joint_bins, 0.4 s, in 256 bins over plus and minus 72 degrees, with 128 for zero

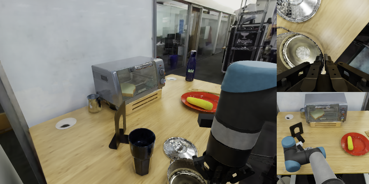R joints -161 -112 147 -125 -90 69, 206 212 49, 0 0 -100, -77 -64 0, 5. Camera 165 494 401, 70 -59 -41, -65 -76 -2

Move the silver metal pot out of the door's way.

128 128 128 128 128 128 94
